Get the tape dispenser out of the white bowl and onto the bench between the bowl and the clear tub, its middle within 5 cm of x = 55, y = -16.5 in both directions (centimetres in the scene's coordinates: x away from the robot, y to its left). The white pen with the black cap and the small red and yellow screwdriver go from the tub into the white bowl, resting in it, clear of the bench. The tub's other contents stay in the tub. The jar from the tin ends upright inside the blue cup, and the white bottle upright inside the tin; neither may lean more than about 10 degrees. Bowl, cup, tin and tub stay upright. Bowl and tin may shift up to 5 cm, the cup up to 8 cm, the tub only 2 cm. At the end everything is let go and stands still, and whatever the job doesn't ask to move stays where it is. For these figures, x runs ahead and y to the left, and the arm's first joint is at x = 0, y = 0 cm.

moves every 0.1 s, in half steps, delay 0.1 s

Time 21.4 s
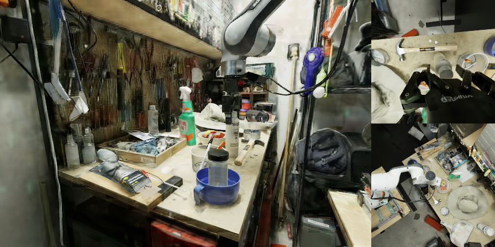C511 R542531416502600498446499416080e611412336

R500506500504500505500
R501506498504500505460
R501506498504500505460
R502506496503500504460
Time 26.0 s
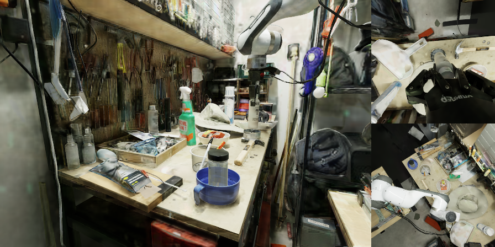C511 R584520479500600500446500416048e604426363

hold
hold
hold
hold
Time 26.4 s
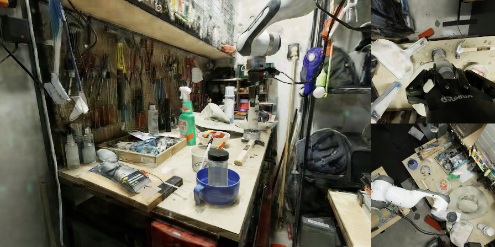C511 R584521480500600500446500416048e603427365

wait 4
R496506498
R496510500
R493516501
R492520502
R491524504
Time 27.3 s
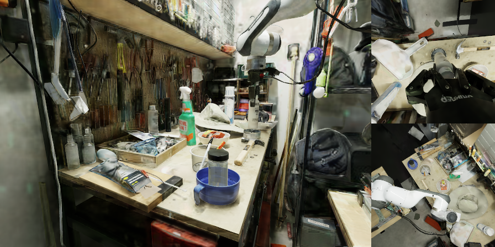C511 R584521480500600499446499416048e603427365

R490524506
R490526506
R491526509
R491524509
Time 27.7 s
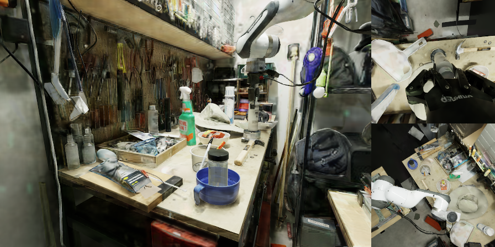C511 R584524479500600498446498416048e603428366

R493524510
R493524510
R494524508
R494526508
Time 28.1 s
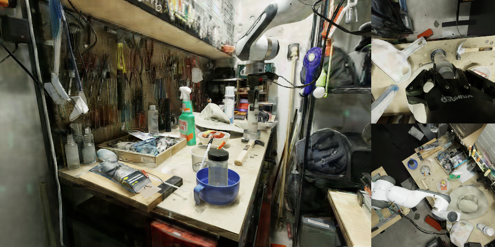C511 R584526480500600497446498416048e602429366

R494528506
R494526506
R495528504
R495528504
